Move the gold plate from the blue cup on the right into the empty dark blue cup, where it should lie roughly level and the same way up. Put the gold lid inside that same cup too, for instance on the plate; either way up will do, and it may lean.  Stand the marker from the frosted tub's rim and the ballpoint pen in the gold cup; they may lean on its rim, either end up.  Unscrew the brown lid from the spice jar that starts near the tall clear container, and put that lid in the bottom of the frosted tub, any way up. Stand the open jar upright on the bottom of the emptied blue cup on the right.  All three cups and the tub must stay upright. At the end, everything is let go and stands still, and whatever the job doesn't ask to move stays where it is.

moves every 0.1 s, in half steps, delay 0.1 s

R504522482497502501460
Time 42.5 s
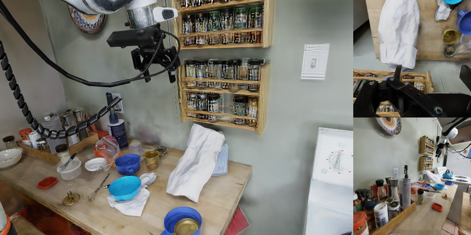C521 R485538426512597520413501550088e382470337

R505544465497502503460
R512582435494504504460
R521608413491506505460
R526624397489506504460
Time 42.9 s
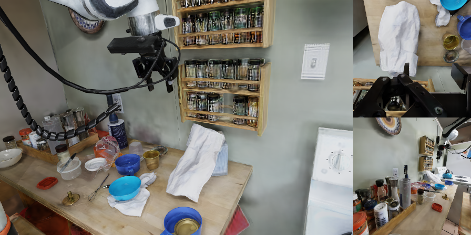C521 R485547419509598517415499552058e382470337

R526632391489506504464
R525632393490504502473
R525632395490504502482
R526630395488504501492
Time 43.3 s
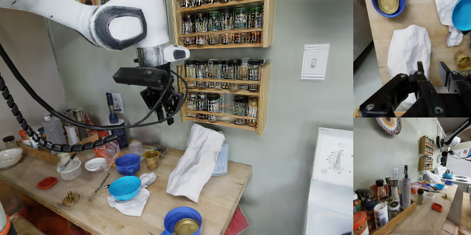C521 R487567403505599511417497556021e384470338

R526630395488504501500
R528630396488504501500
R528632396488504503500
R528624401488504503500
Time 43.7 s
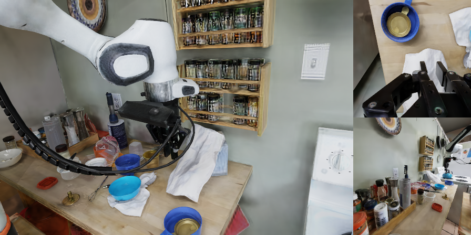C521 R490589385501600505420498560021e390470342

R528614407488504501500
R525590428491502500500
R523570447494500499500
R517540473
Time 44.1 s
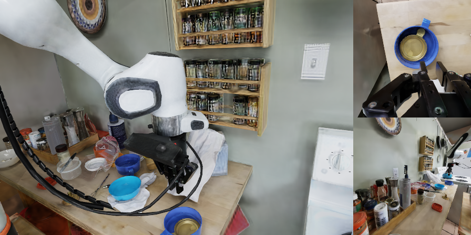C521 R492602375499600500421499561021e396471347

R514520489
R512506499
R511498501
R511498501
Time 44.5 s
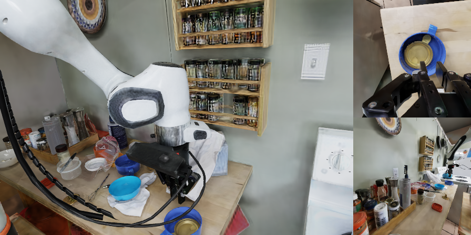C521 R492605373499600498421500561021e399471349

R511498501
R509498500
R505498498
hold
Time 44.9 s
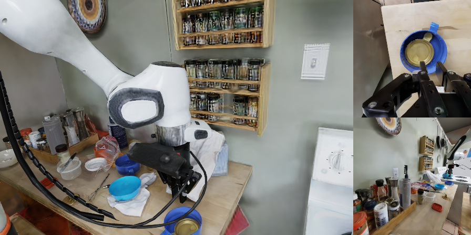C521 R493605373500600500420500561021e399471349

hold
hold
hold
R490512508501476503500
R480524515502450505500
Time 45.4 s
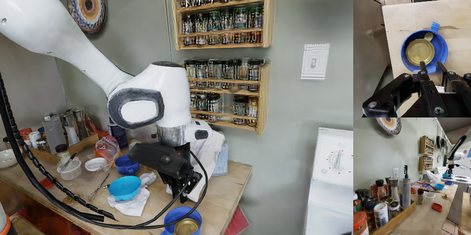C521 R493605373500600500417500556021e399471350

R474536519502436505500
R471544520501432507500
R476548518500452504500
R484552515499472502500
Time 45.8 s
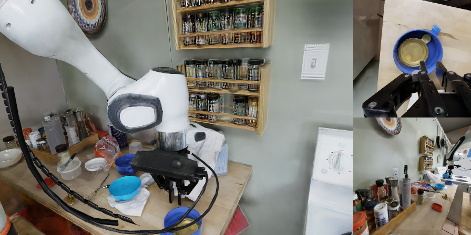C521 R490609375497600501405496531021e401472351

R491554509499486502500
R494556508497494501500
R497562507
R497570507
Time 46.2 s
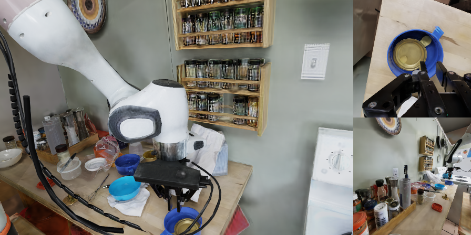C521 R489618375496600501404496526021e406474357

R497574507
R497576505
R497566505
R500556504
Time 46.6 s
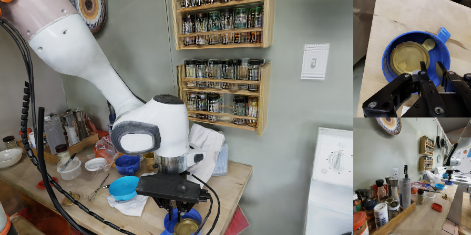C521 R489627376496600501403496526021e411476363

R502546505
R504540506
R506526507
R507516508
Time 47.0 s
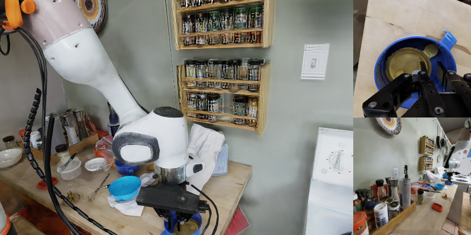C521 R488633375496600500403496526021e415479367

R507508510
R507504510
R506502511
R504502511
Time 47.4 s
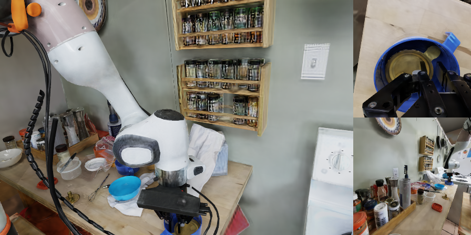C521 R488633375496600500403497526021e416480368

R503502508
R502504505
hold
hold
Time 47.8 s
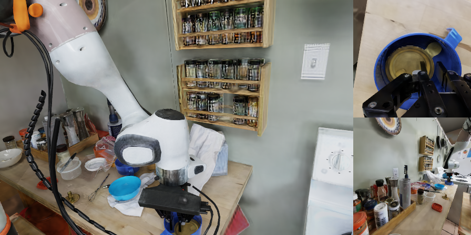C521 R489634376496600500403496525021e416480368

hold
hold
hold
R500498500502500501479
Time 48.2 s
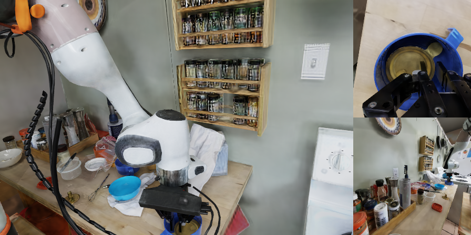C521 R489634376496600500403496525021e417480368

R500498500502500501479
R498498499502500501481
R497498501500500500490
R496500500500500500490
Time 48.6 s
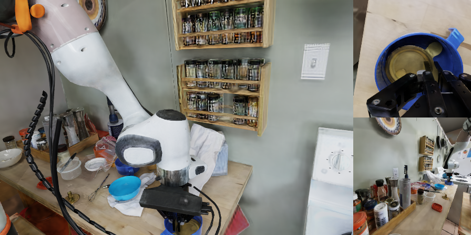C521 R489634376497600501403497526010e417480368

R496500500500500500490
R496500500
R496500500
R496500500
R496500500
R496500500
R496500500
R496500500
R496500500
R496500500
R496478500
R496456500
R496432500
R495412497
